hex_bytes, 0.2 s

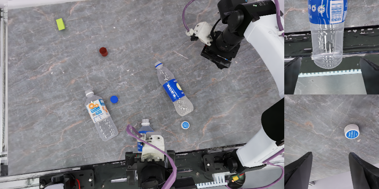R 289 632 243, 0 100 0, 46 0 89, 52. L 22 611 -123, -2 93 38, 100 0 4, 85. Camera 726, 0 98 18, 100 0 0

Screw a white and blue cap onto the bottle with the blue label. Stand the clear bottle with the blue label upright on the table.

7E18448117ED80E80D63D7F58188347BF7AB814000
